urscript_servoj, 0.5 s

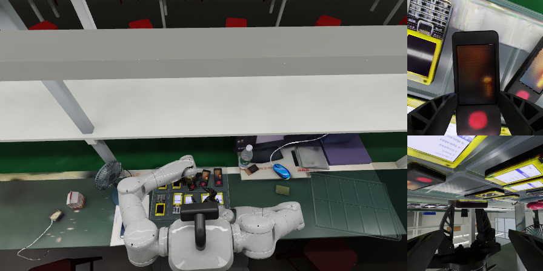R joints -59 -38 -10 -113 -140 13 39, 321 3 103, 72 60 -34, -64 77 0, 80. L joints 28 -65 -2 -85 -151 10 76, 399 42 56, 4 -2 -100, 28 -96 3, 55. Camera -135 3 1391, 55 -4 -83, -6 -100 1
servoj([-1.0244, -0.6700, -0.1810, -1.9732, -2.4366, 0.2254, 0.6850]) # right
rq_move(28) # right
servoj([0.4819, -1.1355, -0.0281, -1.4866, -2.6316, 0.1806, 1.3205]) # left
rq_move(99) # left

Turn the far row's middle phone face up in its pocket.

rq_move(27) # right
servoj([0.4489, -1.1085, -0.0265, -1.5174, -2.8109, 0.0159, 1.3482]) # left
rq_move(130) # left
